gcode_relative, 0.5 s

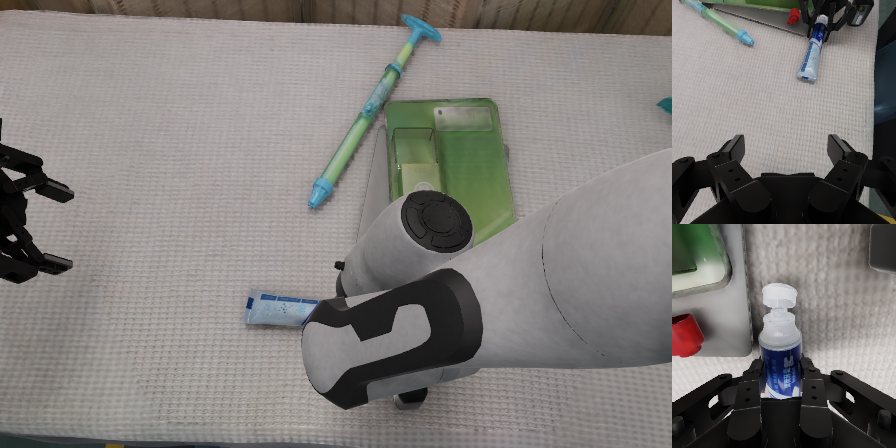R 359 42 30, 1 26 -96, -100 5 0, 28. L 370 362 217, 13 -48 -87, -97 -25 0, 82. Camera 103 26 840, 44 4 -90, 9 -100 0

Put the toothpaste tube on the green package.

T1 G91 G1 X3.1 Y-2.6 Z60.5 A-3.6 B-3.0 C8.7 S0.4
